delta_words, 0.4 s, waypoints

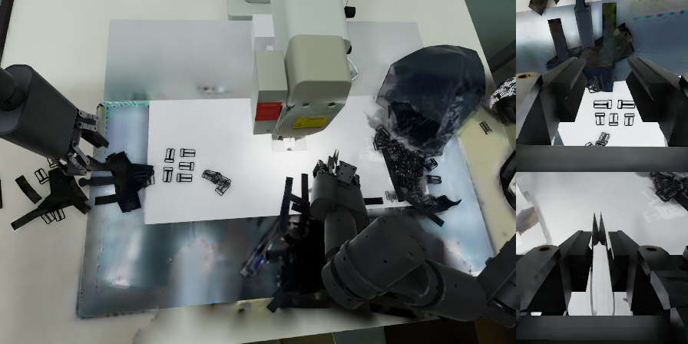R 229 586 197, 27 69 67, 93 0 -37, 14. L -259 532 187, 8 100 0, 3 0 100, 34. Camera 640, 9 95 29, 100 -9 0

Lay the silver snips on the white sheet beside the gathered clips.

R left 72 up 48 near 38 tipaway 4 ccw 14 tipright 1 close 5 L right 0 open 2
